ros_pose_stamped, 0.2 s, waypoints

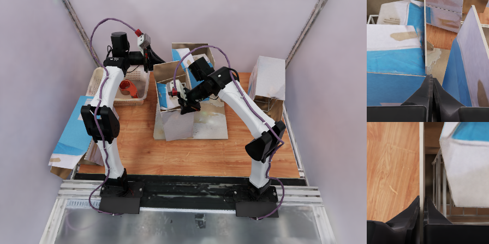R 266 30 287, -14 73 -67, 97 22 4, 3. L 478 115 349, 17 -98 -10, -98 -17 1, 0. Camera -175 -3 952, 51 3 -86, 3 -100 -2
right_pose: {position: {x: 0.2659, y: 0.0296, z: 0.2873}, orientation: {x: -0.562, y: -0.720, z: -0.269, w: 0.305}}
right_gripper: {position: 0.0028}
left_pose: {position: {x: 0.4784, y: 0.1145, z: 0.3490}, orientation: {x: 0.570, y: -0.473, z: 0.511, w: 0.435}}
left_gripper: {position: 0.0000}

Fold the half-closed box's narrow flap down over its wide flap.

right_pose: {position: {x: 0.2636, y: 0.0304, z: 0.2852}, orientation: {x: -0.559, y: -0.722, z: -0.267, w: 0.309}}
right_gripper: {position: 0.0000}
left_pose: {position: {x: 0.4703, y: 0.1113, z: 0.3554}, orientation: {x: 0.559, y: -0.482, z: 0.512, w: 0.439}}
